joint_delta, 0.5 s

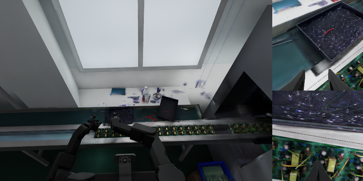R joints -60 -9 81 -60 -65 -57 68, 508 110 43, 23 4 -97, 17 -99 0, 0. L joints 24 -40 -21 83 46 -24 -37, 534 263 98, 70 -49 -53, -57 -82 0, 33. Camera -109 -54 1141, 70 -1 -72, -3 -100 -2

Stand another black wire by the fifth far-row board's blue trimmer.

R518500500501500491492499 L500500500500500500500501
